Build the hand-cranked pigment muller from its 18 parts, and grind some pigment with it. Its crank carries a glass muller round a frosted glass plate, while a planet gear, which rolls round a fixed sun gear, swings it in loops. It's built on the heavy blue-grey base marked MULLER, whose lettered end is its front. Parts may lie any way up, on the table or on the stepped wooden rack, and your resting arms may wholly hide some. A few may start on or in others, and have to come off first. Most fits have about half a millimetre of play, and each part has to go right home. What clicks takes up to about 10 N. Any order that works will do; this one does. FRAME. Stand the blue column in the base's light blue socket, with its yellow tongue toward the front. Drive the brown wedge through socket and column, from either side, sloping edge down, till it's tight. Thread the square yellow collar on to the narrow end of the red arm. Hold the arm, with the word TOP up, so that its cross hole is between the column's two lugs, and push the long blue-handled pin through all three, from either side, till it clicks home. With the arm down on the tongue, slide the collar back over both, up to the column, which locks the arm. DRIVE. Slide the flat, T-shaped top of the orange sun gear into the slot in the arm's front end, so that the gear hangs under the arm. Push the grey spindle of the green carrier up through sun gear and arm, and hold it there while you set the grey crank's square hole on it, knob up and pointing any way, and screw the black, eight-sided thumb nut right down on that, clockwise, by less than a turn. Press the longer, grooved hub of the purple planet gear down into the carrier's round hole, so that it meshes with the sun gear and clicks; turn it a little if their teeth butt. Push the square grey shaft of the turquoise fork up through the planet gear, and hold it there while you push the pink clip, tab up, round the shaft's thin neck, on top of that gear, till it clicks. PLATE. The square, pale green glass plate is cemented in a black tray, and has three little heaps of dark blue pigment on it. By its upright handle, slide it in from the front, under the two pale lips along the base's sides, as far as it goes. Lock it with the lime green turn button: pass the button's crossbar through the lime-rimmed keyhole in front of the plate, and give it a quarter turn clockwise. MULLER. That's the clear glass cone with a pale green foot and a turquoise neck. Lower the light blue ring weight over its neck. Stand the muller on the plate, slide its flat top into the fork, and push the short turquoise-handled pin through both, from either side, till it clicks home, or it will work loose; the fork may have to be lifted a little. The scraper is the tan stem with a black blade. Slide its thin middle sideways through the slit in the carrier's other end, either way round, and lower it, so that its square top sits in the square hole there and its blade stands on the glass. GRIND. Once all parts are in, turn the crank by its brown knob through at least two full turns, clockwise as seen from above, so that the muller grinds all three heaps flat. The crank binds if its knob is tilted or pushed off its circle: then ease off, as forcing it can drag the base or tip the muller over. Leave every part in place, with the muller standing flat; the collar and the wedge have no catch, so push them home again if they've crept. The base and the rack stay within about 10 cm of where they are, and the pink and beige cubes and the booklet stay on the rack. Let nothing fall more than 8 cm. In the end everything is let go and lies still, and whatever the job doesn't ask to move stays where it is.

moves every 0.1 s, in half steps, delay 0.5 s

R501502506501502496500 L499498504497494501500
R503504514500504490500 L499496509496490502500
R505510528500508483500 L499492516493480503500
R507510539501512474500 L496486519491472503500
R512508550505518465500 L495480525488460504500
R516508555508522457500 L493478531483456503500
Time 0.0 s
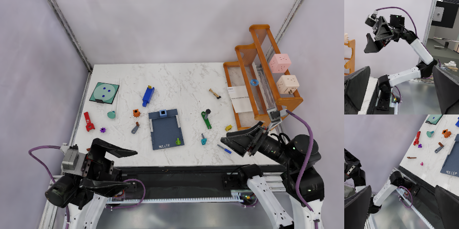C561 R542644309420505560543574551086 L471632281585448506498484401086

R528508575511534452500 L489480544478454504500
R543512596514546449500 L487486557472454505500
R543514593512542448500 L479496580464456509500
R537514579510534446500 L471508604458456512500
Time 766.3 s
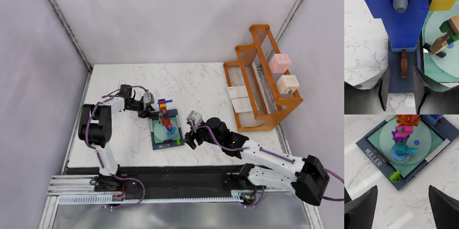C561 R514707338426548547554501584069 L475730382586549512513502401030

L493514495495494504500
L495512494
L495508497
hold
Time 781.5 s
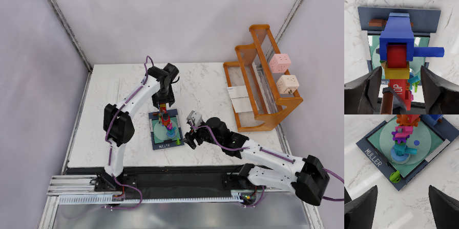C561 R514706338426548547554501584069 L487707377494596526598500520053

hold
L501506498
L501506498
L501504498
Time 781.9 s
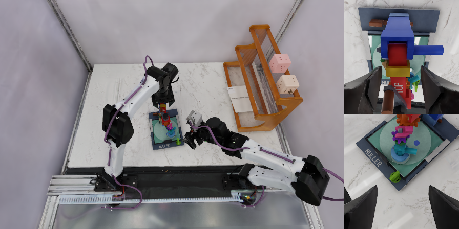C561 R514706338426548547554501584069 L486705377496596528598499519053

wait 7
L500502500499500502460
L502502501499500502460
L502502501499500502460
L504502501500500500470
L503502502500500500470
L503502502500500500470
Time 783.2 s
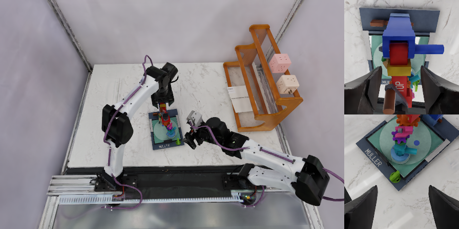C561 R514706338426548547554501584069 L486705377496596528598499519042

hold
L503502502
hold
hold
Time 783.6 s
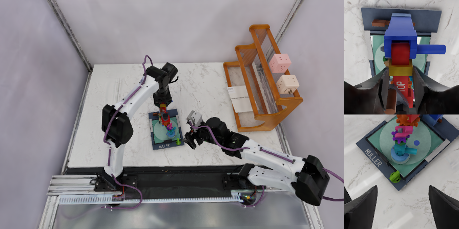C561 R514706338426548547554501584069 L486705377495596528598500519030

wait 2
L500500507503498499490
L500498514506498499490
L499498519508498498490
L501496523510498500490
L501494527513498499490
L502492533514496500490
L500492539516496499490
L499490543518496498490
L499490543520496499490
L499490543520496499490
L499490543518496498490
L499490543518496498490
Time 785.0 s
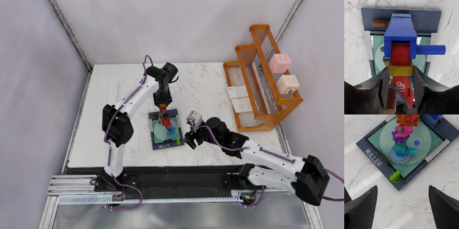C561 R514706338426548547554501584069 L486705377494596527598500519030

L499490543520496499490
L500490542520496499490
L500490542518496498490
L500490542518496498490
L500492532516498499490
L500494524511498498490
L502494518508498498490
L502494518508498498490
L501496513507498500490
L501496506506500499490
L502498501503500499490
L501498496500500500490
L501498496500500500514
L501498496500500500514
L501498496500500500514
L500500486
L499502477492502502500
L497502476490502500500
L497502476490502500500
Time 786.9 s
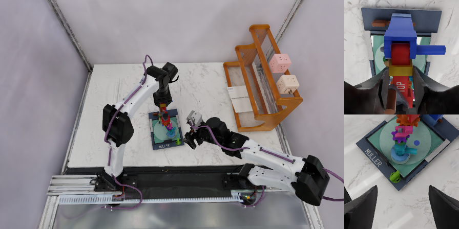C561 R514706338426548547554501584069 L486705379494595530598500520042

L498502479493500500500
L501500481494502498500
L502500487
L500500490
